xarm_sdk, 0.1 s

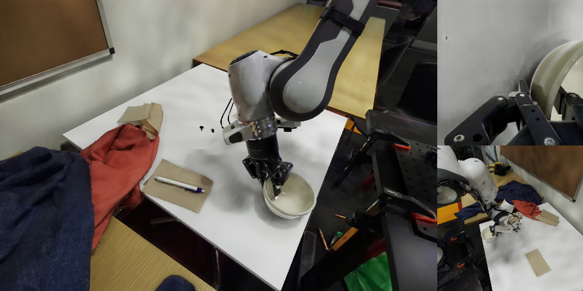R 409 55 26, -43 17 -89, -84 29 46, 31. Camera 453 450 508, 21 -70 -69, -93 -36 9
arm.set_servo_cartesian([409.0, 55.4, 26.0, 152.5, 0.7, -109.8])
arm.set_gripper_position(299)

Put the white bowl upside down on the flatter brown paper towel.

arm.set_servo_cartesian([408.4, 56.4, 19.0, 153.8, 0.0, -110.9])
